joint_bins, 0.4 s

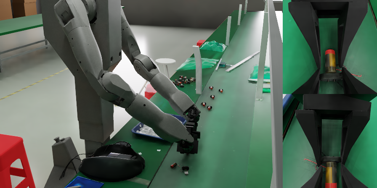R joints -38 -25 68 40 -17 22 57, 576 -109 24, -7 77 -64, 100 9 1, 27. L joints 27 5 -40 -36 -6 -15 53, 573 -85 17, 5 -84 -54, -100 -6 1, 32. Torso joints -100. Base. Camera 807 -1601 876, -29 89 -34, 95 31 0

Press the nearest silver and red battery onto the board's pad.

128 106 124 158 124 116 134 76 126 131 129 120 128 133 128 0 128 128 128 128
